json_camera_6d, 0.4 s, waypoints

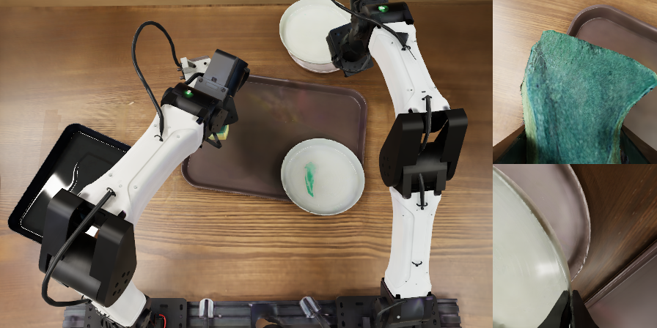R 205 -237 941, -13 2 99, 37 93 3, 2. L -78 -111 837, -10 -17 98, 96 -27 5, 52. Camera 904, 0 -31 -95
{"right": {"position": [0.205, -0.237, 0.941], "rotation": [0.920, -0.372, 0.126, 0.371, 0.928, 0.027], "gripper": 0.002}, "left": {"position": [-0.078, -0.111, 0.837], "rotation": [-0.260, -0.946, -0.193, 0.960, -0.275, 0.053], "gripper": 0.052}}

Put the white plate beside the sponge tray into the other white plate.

{"right": {"position": [0.216, -0.241, 0.954], "rotation": [0.951, -0.294, 0.099, 0.293, 0.956, 0.026], "gripper": 0.000}, "left": {"position": [-0.078, -0.112, 0.836], "rotation": [-0.261, -0.945, -0.195, 0.960, -0.276, 0.054], "gripper": 0.011}}
